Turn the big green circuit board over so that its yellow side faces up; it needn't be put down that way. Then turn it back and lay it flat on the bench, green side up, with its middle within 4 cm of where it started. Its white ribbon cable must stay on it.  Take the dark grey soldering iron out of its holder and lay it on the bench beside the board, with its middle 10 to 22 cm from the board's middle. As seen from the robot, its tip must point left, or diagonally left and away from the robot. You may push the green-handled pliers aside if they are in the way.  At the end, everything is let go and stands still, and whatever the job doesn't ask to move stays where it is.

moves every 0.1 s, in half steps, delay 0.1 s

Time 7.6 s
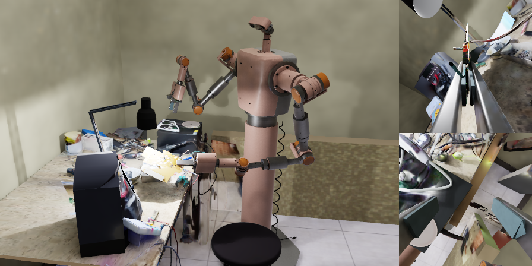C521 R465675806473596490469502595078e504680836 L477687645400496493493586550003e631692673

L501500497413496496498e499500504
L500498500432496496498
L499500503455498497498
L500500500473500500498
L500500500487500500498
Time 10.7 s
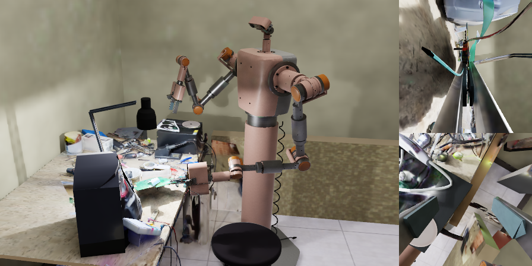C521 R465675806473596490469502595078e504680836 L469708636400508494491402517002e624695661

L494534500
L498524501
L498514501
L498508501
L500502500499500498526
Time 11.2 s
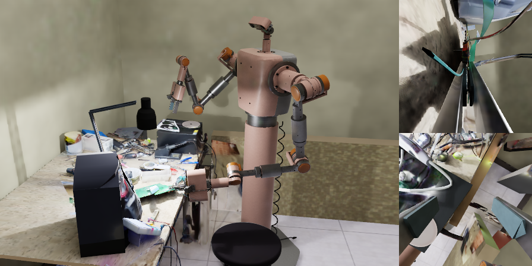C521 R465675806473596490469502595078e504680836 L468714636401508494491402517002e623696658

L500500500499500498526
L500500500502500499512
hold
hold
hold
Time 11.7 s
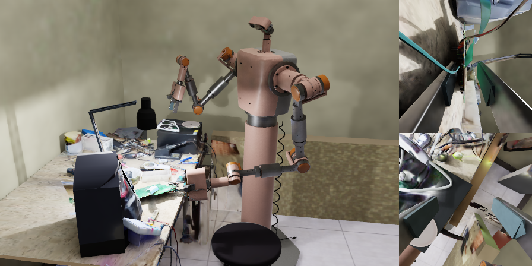C521 R465675806473596490469502595078e504680836 L468713636400508494491402517028e623696658

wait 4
L506500500
L513498502
L528496502
L541498504
L556496505
L567494506497500499500
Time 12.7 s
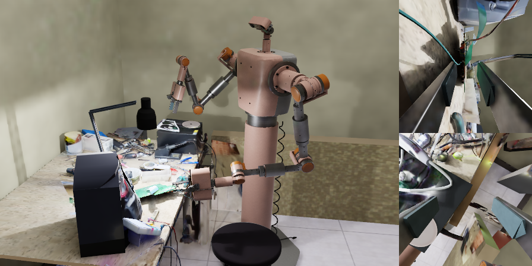C521 R465675806473596490469502595078e504680836 L476712636401508493491402516028e630695661

L561480512494500494500
L548468520493502490500
L532446534486504483511
L518430545478508478511
L505432561474516477507
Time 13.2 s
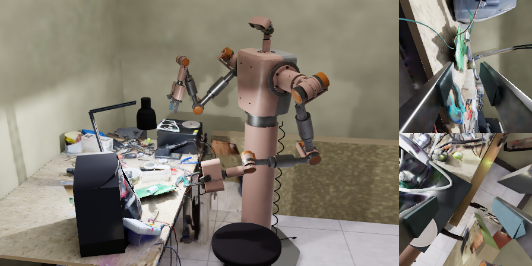C521 R465675806473596490469502595078e504680836 L486705642402518495481405526037e638692671

L494444573469524476500
L483460598460538473500
L475466613454548473500e427534416
L471472614456550474500e402534390
L472476610459550475500
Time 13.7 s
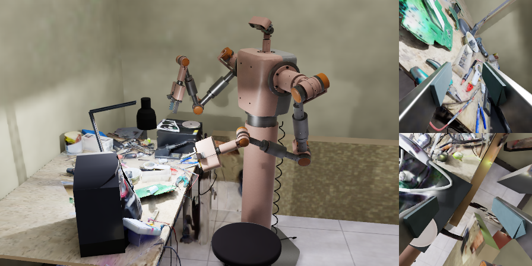C521 R465675806473596490469502595078e504680836 L483694668413546516475429565042e620693668

L472474616474550470500
L474474624487548464500e316478430
L472478624502544460500e316460441
L472486616510540457500
L471488620518538452500
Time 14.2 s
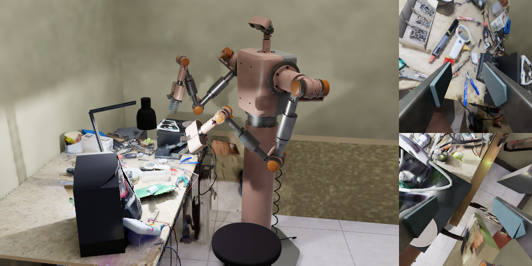C521 R465675806473596490469502595078e504680836 L477691700446572544484440579042e582687653

L469488629521538447500e343406487
L472488612519532454500e361404458
L476492583514526464500
L484496555509518476500
L491496537506512486500e449448478
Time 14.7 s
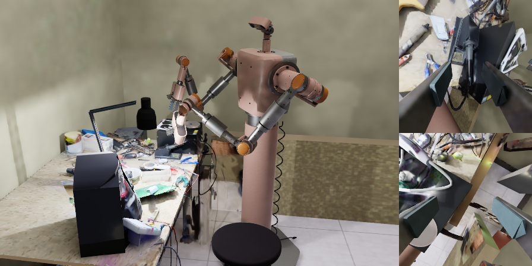C521 R465675806473596490469502595078e504680836 L473689724486576564481435573042e553670650

L495498516502504493500e473472481
hold
hold
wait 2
L499506504
L498510507
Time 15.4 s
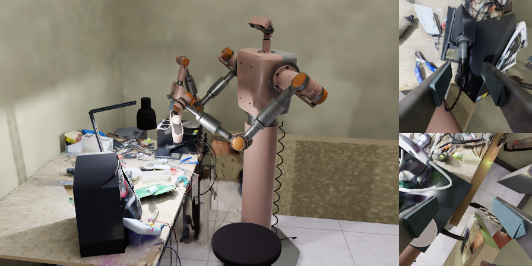C521 R465675806473596490469502595078e504680836 L472689728491575565481434573042e547664647

L497526516e493492477
L495536525e490490474
L495548525
L494548529500498500500
L496542528e492492494
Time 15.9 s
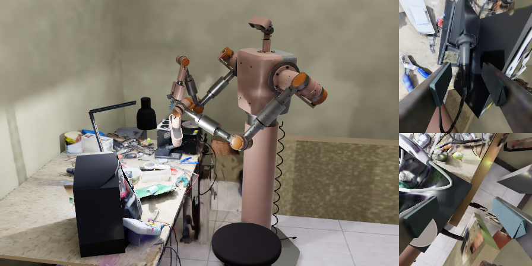C521 R465675806473596490469502595078e504680836 L470697733491575565480434573042e546663646

L498534526e487484485
L497526516
L497522516
L499514511
L500508508e491488490
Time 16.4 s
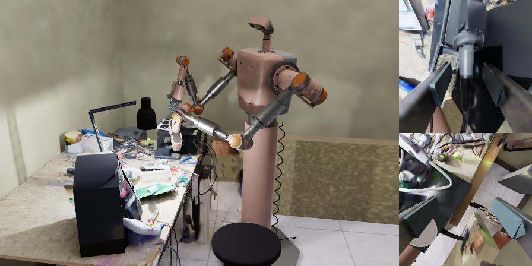C521 R465675806473596490469502595078e504680836 L469704739491575566480434572042e545661646

L499504504e489486487
hold
hold
hold
hold
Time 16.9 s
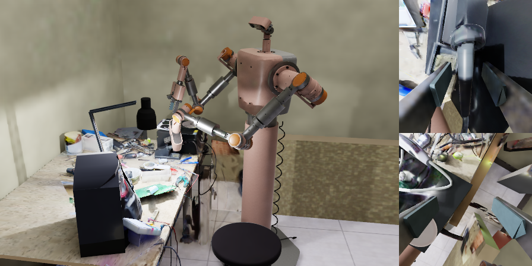C521 R465675806473596490469502595078e504680836 L470705740491575566480434573042e544660645

L499500498500500500460
L500500500500500500460
L500500500500500500477
L500500500500500500484
L500500500500500500484
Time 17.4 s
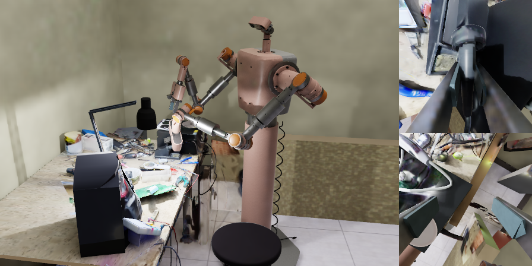C521 R465675806473596490469502595078e504680836 L470705740491575566480434573017e544660645

L500500500500500500484
L504498501
L508496500
L521494500
L532490501
L548484500
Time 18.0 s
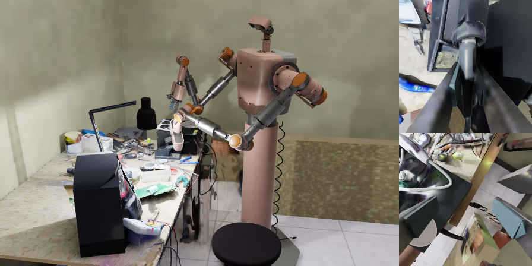C521 R465675806473596490469502595078e504680836 L473704739491575565479435573017e546662642

L561480500
L570474497499500503490
L575472491
L559462467494494506490
L539454446488486510490e531526473
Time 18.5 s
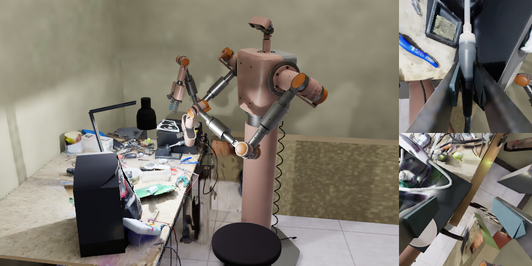C521 R465675806473596490469502595078e504680836 L489697737488576564478435573017e553668635

L522450416483476512490e530522476
L511446394480468510490
L508452374477462505490
L512458364475458500490e509502476
L512464358474456498490e509504489
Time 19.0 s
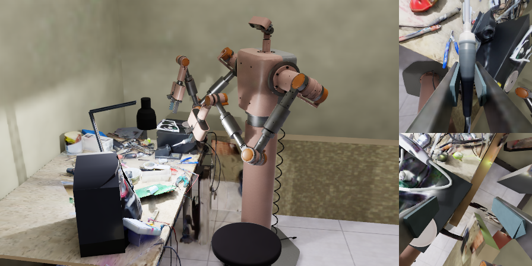C521 R465675806473596490469502595078e504680836 L493685708468586540458449575017e557670626

L512466358477452495490
L514466357477452495490
L513466355475452495490
L511470354477450495490e496490487
L507474355481450493490e498494488
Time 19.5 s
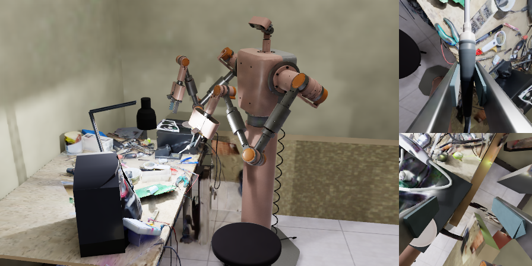C521 R465675806473596490469502595078e504680836 L496678671463593506425467557017e557668620

L510480352486446494490
L514482345486442496490
L518482345486444496490
L521484349488446495490
L509490361490450495490e511492469
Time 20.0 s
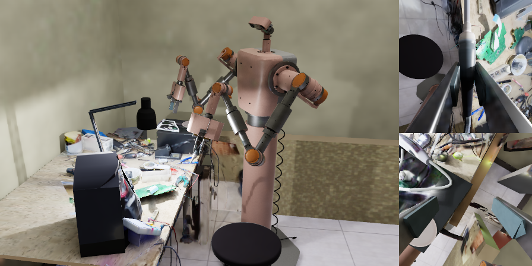C521 R465675806473596490469502595078e504680836 L500673633472594478405476517017e558665613

L493494370490456495490e506488473
L459506396495468497490
L433516414496480499490
L410528434497490499490
L395534445
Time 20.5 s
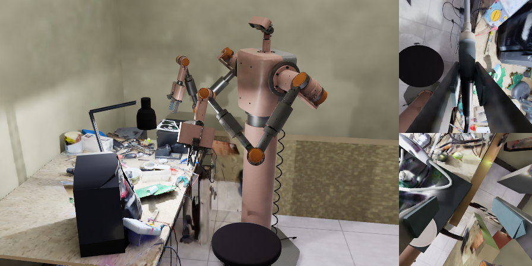C521 R465675806473596490469502595078e504680836 L490675609481593468403478495017e559661606

L405552459
L423566470
L449588485
L467604496e510532526
L482608502e515538529
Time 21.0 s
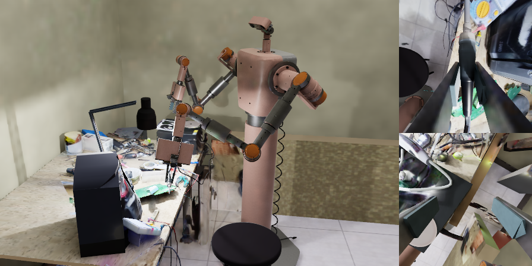C521 R465675806473596490469502595078e504680836 L469694601481592467403478494017e556659607

L487604504
L492590502
L498578501
L500558500
L503542501
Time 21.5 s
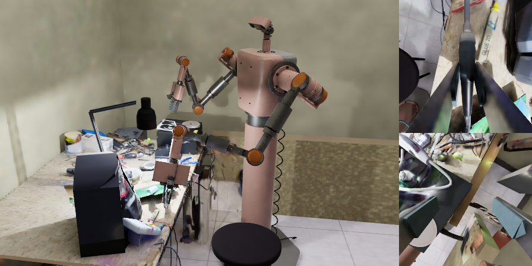C521 R465675806473596490469502595078e504680836 L467715601482593467403479493017e559665611

L503526501
L502518499
L500512500
L500508500
hold
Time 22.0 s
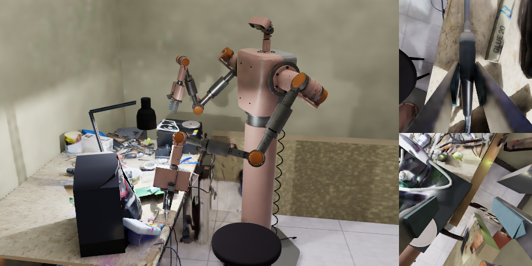C521 R465675806473596490469502595078e504680836 L467719601482593467403478494017e560667612

hold
hold
hold
L500500500500500500514
L500500500500500500508
hold
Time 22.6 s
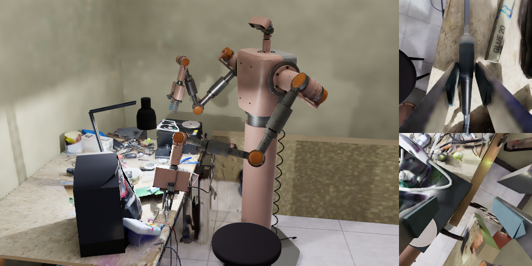C521 R465675806473596490469502595078e504680836 L467719601481592467403478494028e560667612

hold
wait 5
L500496500
L501492502
L501486502
L501478504
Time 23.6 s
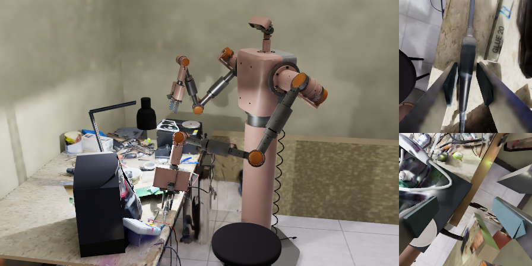C521 R465675806473596490469502595078e504680836 L467719601482593467403478493026e560666612

L504466505
L504456505
L515440502500500500507
L529428497500500500507
L547422489501500502518
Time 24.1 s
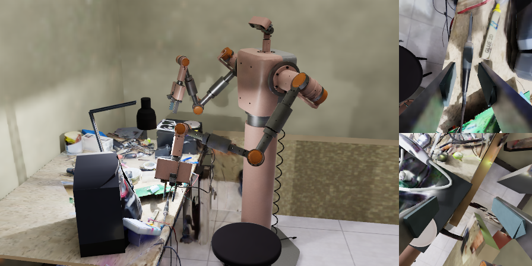C521 R465675806473596490469502595078e504680836 L471706602482593467402479494032e560665610

L560422483501500502516
L559428479501500502516
L553440483500500500511
L536458489498500501507e511504494
L521474493e506506500
